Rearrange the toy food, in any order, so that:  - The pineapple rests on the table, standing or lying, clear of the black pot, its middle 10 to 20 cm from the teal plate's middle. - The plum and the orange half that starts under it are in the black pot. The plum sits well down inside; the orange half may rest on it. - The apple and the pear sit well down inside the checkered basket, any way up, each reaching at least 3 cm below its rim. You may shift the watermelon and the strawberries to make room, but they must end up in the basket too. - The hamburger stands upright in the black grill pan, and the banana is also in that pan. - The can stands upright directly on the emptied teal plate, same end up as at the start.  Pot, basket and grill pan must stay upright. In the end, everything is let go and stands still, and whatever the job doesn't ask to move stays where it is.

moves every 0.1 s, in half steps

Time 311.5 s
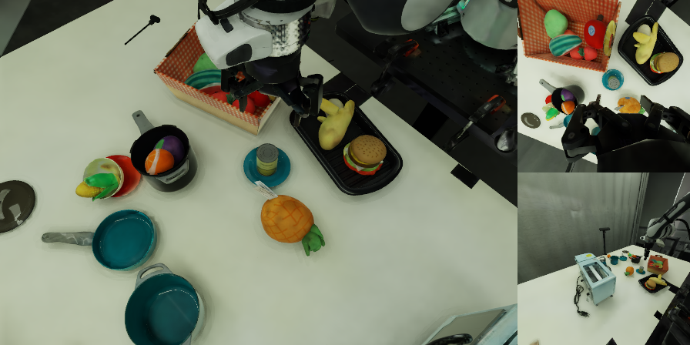C563 R503619332500600501595501470088e585481373

R496502498
R496502498
R496500498
R496500498
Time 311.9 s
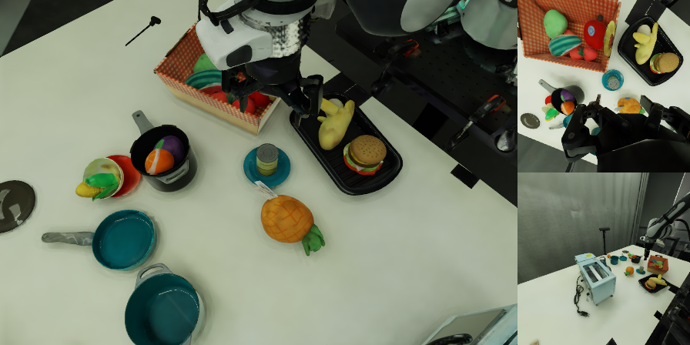C563 R503619332500600501595500470088e585481373

R496500498
R496500498
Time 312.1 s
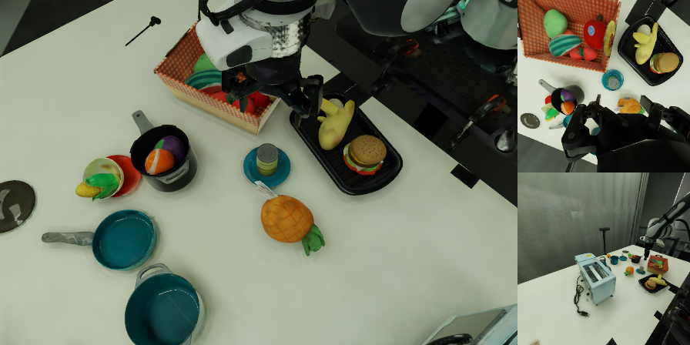C563 R503619332500600501595500470088e585481373

done
